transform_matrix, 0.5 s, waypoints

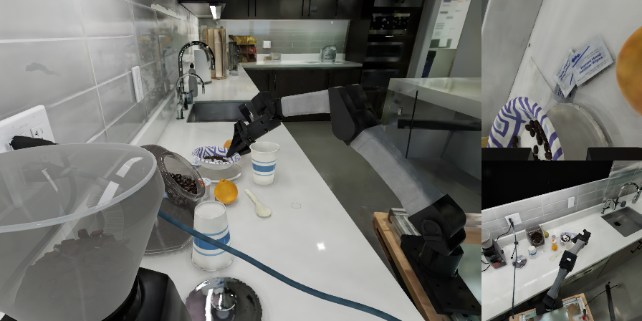R 491 -337 54, 84 15 -53, -40 -50 -77, 9. Camera 342 484 420, 13 -90 -42, -99 -14 0
matrix: 0.376 -0.400 0.836 0.491 -0.855 -0.497 0.146 -0.337 0.357 -0.770 -0.529 0.054; gripper: 0.009

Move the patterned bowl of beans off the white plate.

matrix: 0.375 -0.390 0.841 0.487 -0.860 -0.484 0.159 -0.338 0.345 -0.784 -0.517 0.071
